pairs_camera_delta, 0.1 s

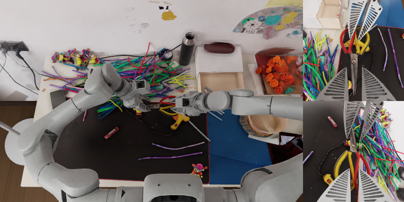R 101 20 1206, -49 7 87, -2 -100 7, 19. L -19 20 1197, 45 33 83, 6 92 -40, 36. Camera 1256, -1 -39 -92

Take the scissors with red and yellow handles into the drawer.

R: position x=+9 y=-4 z=-1 rotation rx=+0.0 ry=-0.1 rz=+0.1 grip=-19 | L: position x=-24 y=-4 z=-20 rotation rx=+0.3 ry=-0.5 rz=-2.3 grip=+1
